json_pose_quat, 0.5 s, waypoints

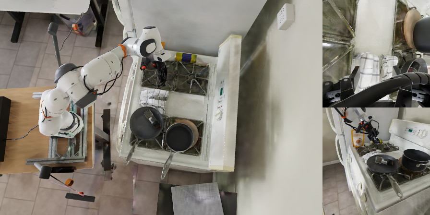R 634 176 126, 20 -62 -76, -8 -78 62, 60. Camera 587 -358 1457, 1 27 -96, 100 -6 0
{"arm": {"position": [0.634, 0.176, 0.126], "rotation": [0.328, 0.938, -0.006, 0.107], "gripper": 0.060}}

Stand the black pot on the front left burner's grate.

{"arm": {"position": [0.654, 0.040, 0.218], "rotation": [0.176, 0.967, 0.115, 0.145], "gripper": 0.045}}
